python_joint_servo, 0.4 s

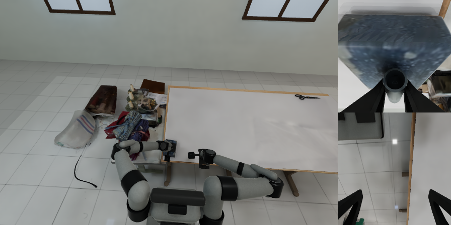R joints -54 73 -74 -141 -7 59 -58, 299 -207 246, -1 -2 -100, 100 -8 0, 89. L joints -67 32 -93 -94 -65 -10 -46, 450 29 167, 45 -5 -89, 14 99 1, 23. Camera -91 33 1250, 65 1 -76, 2 -100 1
right.servo_j([-0.948, 1.280, -1.299, -2.453, -0.114, 1.030, -1.009])
right.gripper.move(0.089)
left.servo_j([-1.177, 0.551, -1.619, -1.639, -1.131, -0.170, -0.794])
left.gripper.move(0.023)

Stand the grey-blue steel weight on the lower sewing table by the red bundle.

left.servo_j([-1.214, 0.549, -1.584, -1.647, -1.134, -0.159, -0.796])
left.gripper.move(0.000)
